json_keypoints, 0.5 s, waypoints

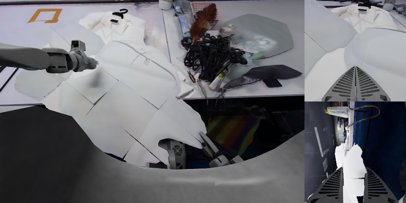R 50 -222 1, 89 44 -15, -14 -6 -99, 63. L 476 376 114, 71 1 -70, 1 -100 0, 0. Base. Head 0 60. Camera -110 26 653, 50 1 -87, 0 -100 -1
{"right": {"points": [-56.4, -274.0, 19.5, 55.7, -218.8, 42.0, 44.2, -224.2, -39.8]}, "left": {"points": [390.3, 374.9, 198.0, 476.1, 366.1, 113.8, 475.9, 386.1, 113.9]}, "base": [0.0, 0.0, 0.000], "head": [0.000, 1.043]}

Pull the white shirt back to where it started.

{"right": {"points": [-60.8, -277.6, 28.1, 50.9, -223.0, 49.4, 41.1, -228.0, -27.3]}, "left": {"points": [390.1, 374.4, 197.2, 474.5, 366.4, 111.7, 474.2, 386.4, 111.8]}, "base": [0.5, 0.0, -0.001], "head": [0.000, 1.035]}
